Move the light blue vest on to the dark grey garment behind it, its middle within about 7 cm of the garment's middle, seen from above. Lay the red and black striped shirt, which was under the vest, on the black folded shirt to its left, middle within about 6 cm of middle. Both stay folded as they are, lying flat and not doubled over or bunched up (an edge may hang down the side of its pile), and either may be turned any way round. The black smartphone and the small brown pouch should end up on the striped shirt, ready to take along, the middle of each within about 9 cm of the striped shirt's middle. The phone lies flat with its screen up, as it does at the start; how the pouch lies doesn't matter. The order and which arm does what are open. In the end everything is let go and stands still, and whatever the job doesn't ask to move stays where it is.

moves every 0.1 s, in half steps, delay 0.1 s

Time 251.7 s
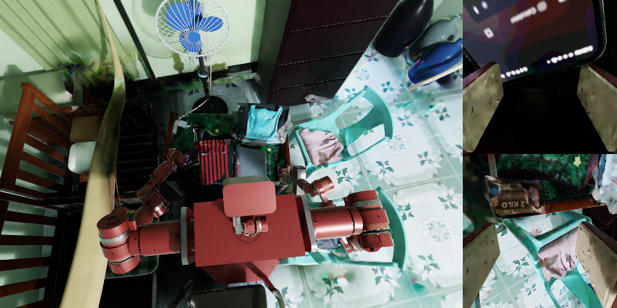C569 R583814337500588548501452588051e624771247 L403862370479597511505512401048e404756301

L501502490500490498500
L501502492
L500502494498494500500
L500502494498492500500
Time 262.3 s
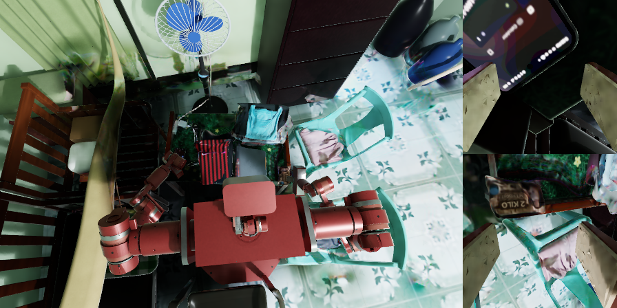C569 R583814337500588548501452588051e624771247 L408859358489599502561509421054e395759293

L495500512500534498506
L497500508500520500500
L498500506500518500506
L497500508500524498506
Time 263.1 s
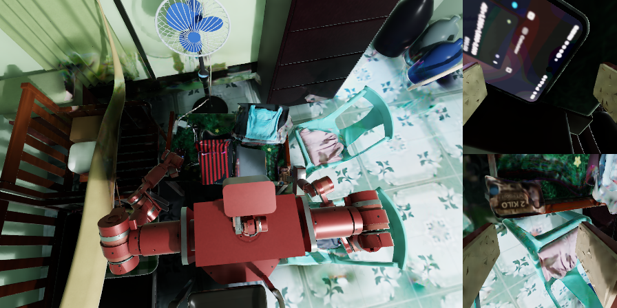C569 R583814337500588548501452588051e624771247 L406859361492600504530507405072e394758295

L500500506500516500500
L498502504500514500500
L498502504500514500500
L498500506500512500500
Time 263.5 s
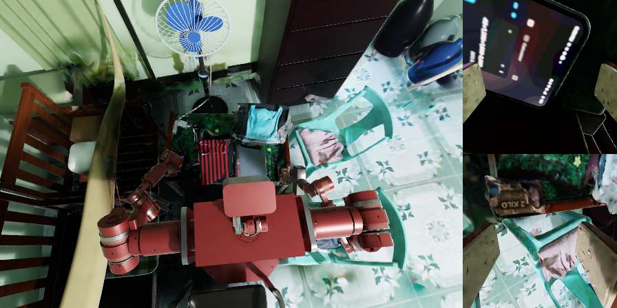C569 R583814337500588548501452588051e624771247 L406860362492600505519506402072e394757296

L498500506500512498500
L500502504498514498500
L500502502498510500500
L498500504500508500500
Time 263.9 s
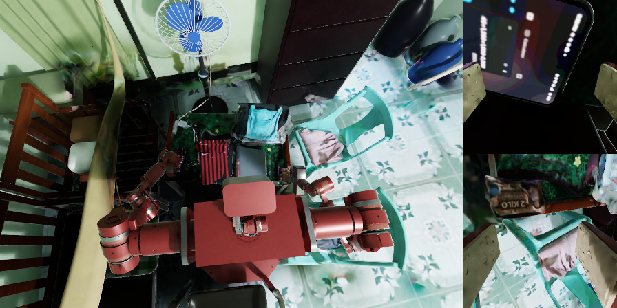C569 R583814337500588548501452588051e624771247 L405860363493600505510505401072e393757297

L498500506500512500500
L500500506500514500500
L500500506500514498500
L498502504500512498500
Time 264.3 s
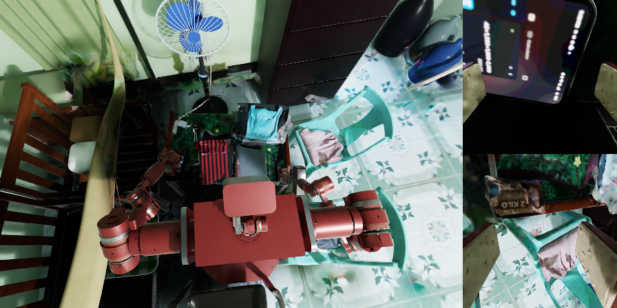C569 R583814337500588548501452588051e624771247 L405860364494600505499505400072e394756298

L498502502500508500500
hold
hold
hold
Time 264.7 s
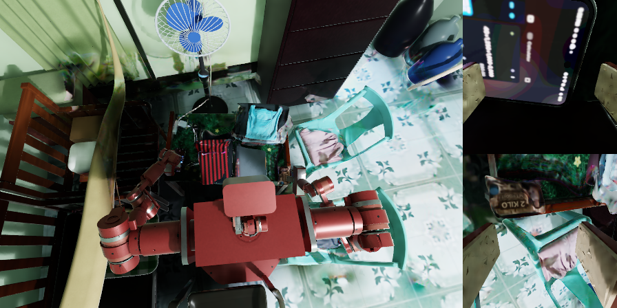C569 R583814337500588548501452588051e624771247 L405860364495600505496505400072e394756298

hold
L498506502
L496512502
L498508502
L500506500
L500506500
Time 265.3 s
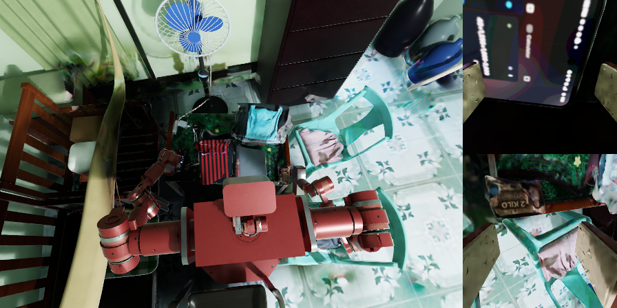C569 R583814337500588548501452588051e624771247 L404862365494600506496505400072e395756299

L502504500
L500502498
L500502496
L501502492
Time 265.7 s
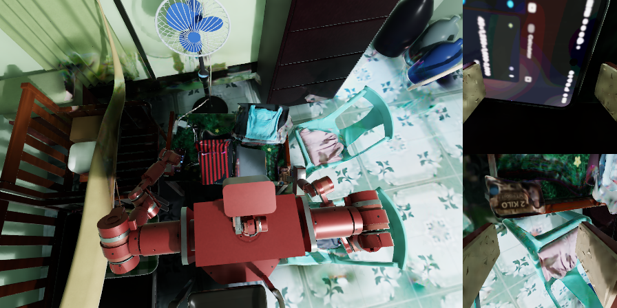C569 R583814337500588548501452588051e624771247 L404862365494600506496506400072e395756298

L501500488
L499502482
L498502478
L498502476
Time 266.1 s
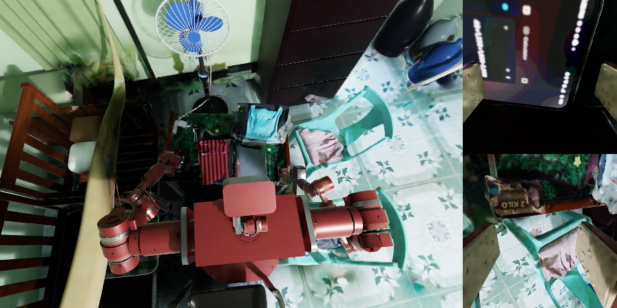C569 R583814337500588548501452588051e624771247 L405862363495600507496506400073e393757296

L498502472
L498502470
L497502468
L497502482
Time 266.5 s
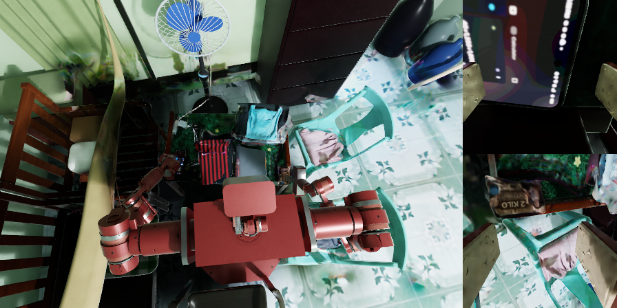C569 R583814337500588548501452588051e624771247 L405862358495600507496507400073e389758291

L498502480
L500500474
L499502482
L497502482
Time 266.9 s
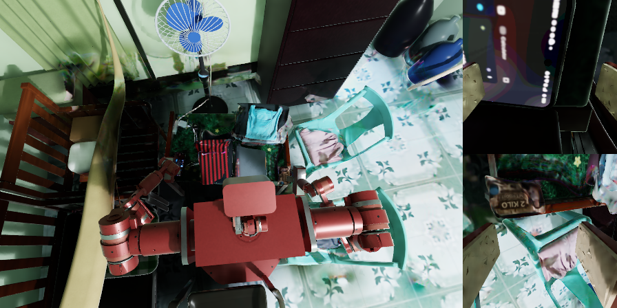C569 R583814337500588548501452588051e624771247 L405862354495600507496507400073e386760287

L498502476
L498502480
L499502482
L500502480
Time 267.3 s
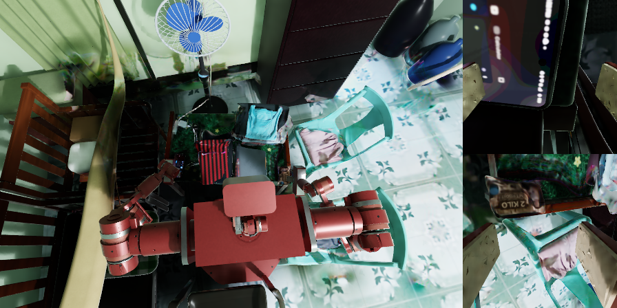C569 R583814337500588548501452588051e624771247 L405862351495600507496507400073e384760285

L498502478
L497502486
L499502486
L499502484
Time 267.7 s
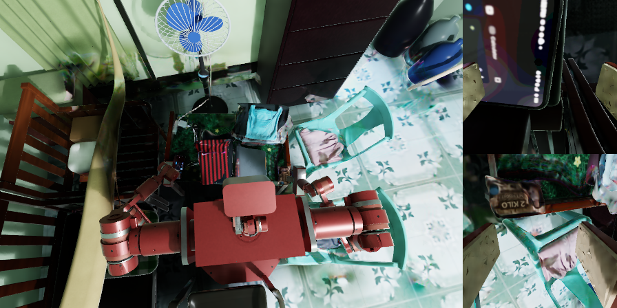C569 R583814337500588548501452588051e624771247 L405862347495600507496507400074e382761282

L499502484
L499502486
L499502488
L499502488
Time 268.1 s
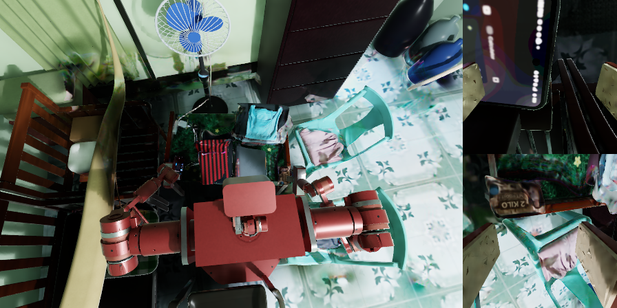C569 R583814337500588548501452588051e624771247 L405862345495600507496507400074e381761280

L499500488
L499502488
L499502490
L499502490
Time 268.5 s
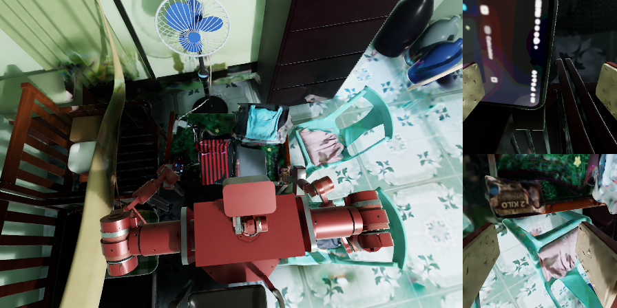C569 R583814337500588548501452588051e624771247 L405862344495600507496507400074e381761279

L499502492
L498496496
L498492496
L498488498
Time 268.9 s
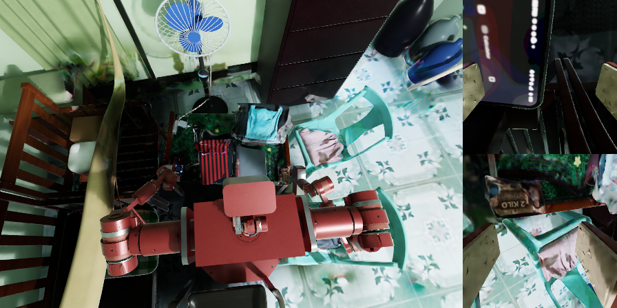C569 R583814337500588548501452588051e624771247 L404862342495600506496506400074e380761278

L500486498
L500492500
hold
hold
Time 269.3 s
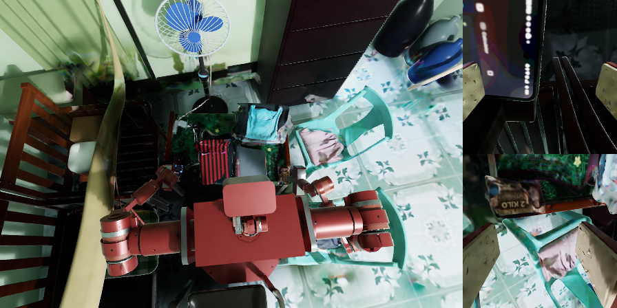C569 R583814337500588548501452588051e624771247 L404860342494600506495505400074e379761278

hold
L501500510500504500500
L502500522498506500500
L501498518
L504498520500504500500
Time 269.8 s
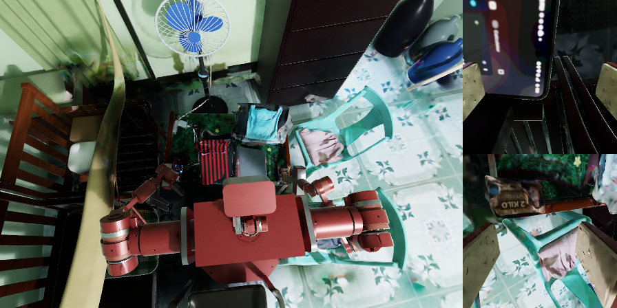C569 R583814337500588548501452588051e624771247 L404860345495600505493505400074e380760280

L504502524500506500500
L503500518
L503502516500504500500
L500504520498506500500
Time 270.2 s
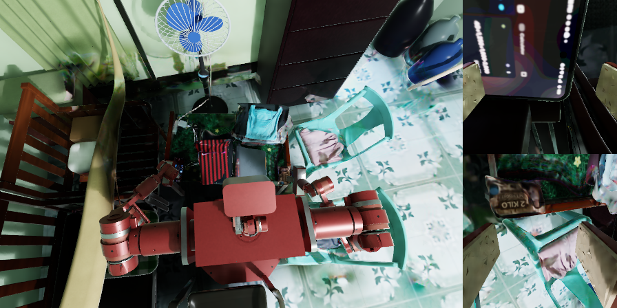C569 R583814337500588548501452588051e624771247 L404860348495600505490504401074e382760283

L503504514
L502506504
L500508500
L500506500
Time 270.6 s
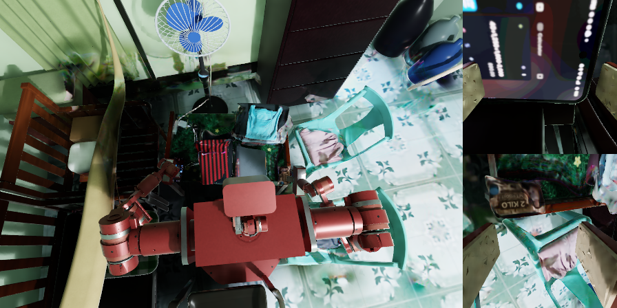C569 R583814337500588548501452588051e624771247 L404861350495600504488504401074e384759286

L500506500
L500506500
L500502494
L500498496
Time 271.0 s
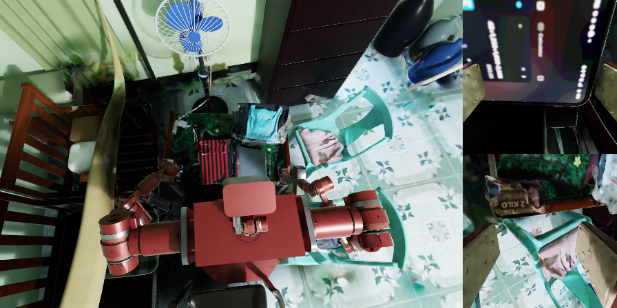C569 R583814337500588548501452588051e624771247 L404861351495600505488504401073e384759286

L500500500500500500500
L500500500
L501504508
L501502508
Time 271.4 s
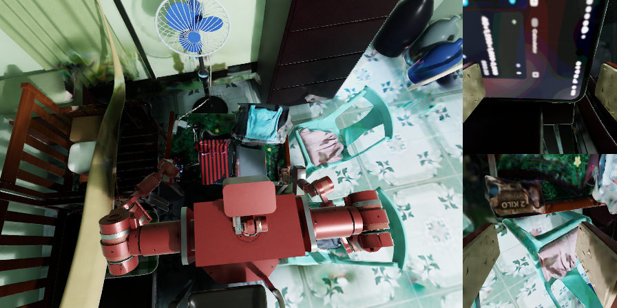C569 R583814337500588548501452588051e624771247 L404862350494600505488504401072e384759286

L502500504e502498504
hold
hold
hold
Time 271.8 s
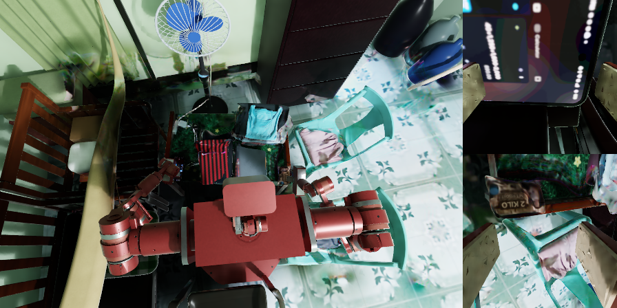C569 R583814337500588548501452588051e624771247 L405862351494600505488504401072e385759287

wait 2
L500502498
L498504496
L498504496
L499502492
L499502490
L497502486
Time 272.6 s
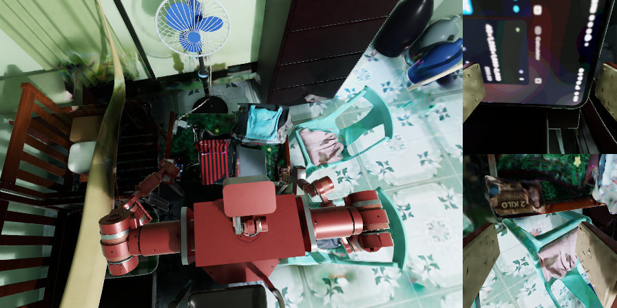C569 R583814337500588548501452588051e624771247 L405862351495600506488505401072e384760286

L497502484
L498502480
L496502478
L496502478
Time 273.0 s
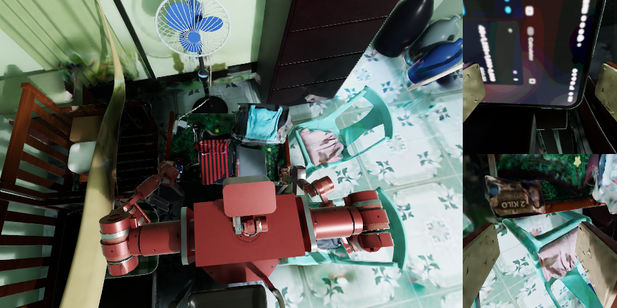C569 R583814337500588548501452588051e624771247 L405862348495600506488505401073e382760283

L496502478
L497502482
L497502482
L497502482
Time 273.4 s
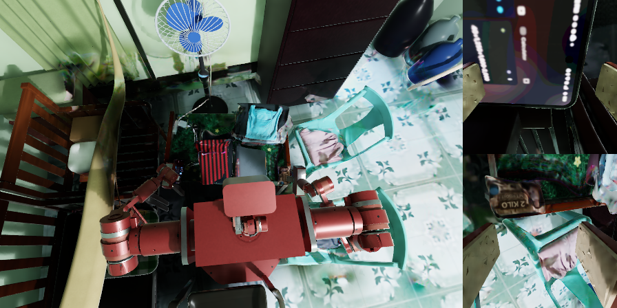C569 R583814337500588548501452588051e624771247 L404862344495600506488506401073e380760280

L495502484
L497502488
L497502488
L497502486
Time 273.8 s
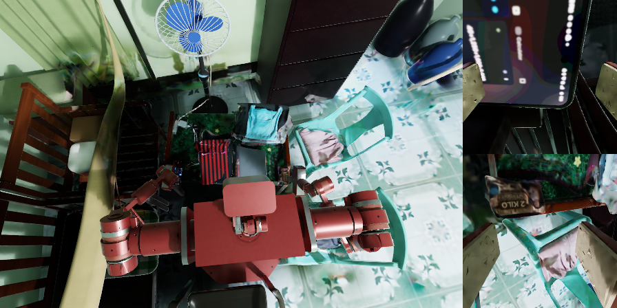C569 R583814337500588548501452588051e624771247 L404862342495600506488506401073e379761278

L497502488
L499502490
L499500490
L497500490
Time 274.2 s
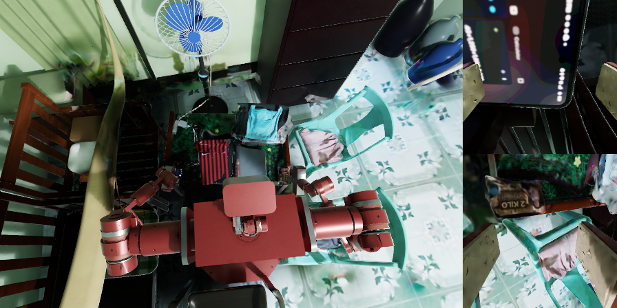C569 R583814337500588548501452588051e624771247 L404862340495600506488506401074e378761277

L499502490
L498496494
L498490496
L498488498
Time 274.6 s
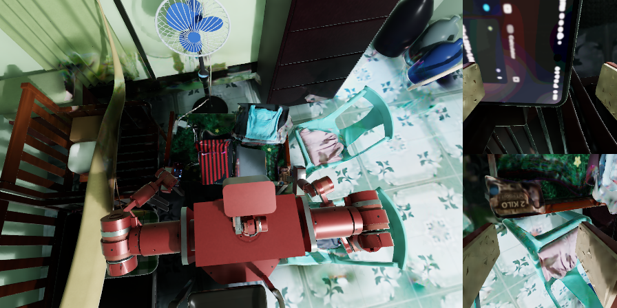C569 R583814337500588548501452588051e624771247 L403862338494600505488505401074e377761276

L500488500
L500492500
hold
hold
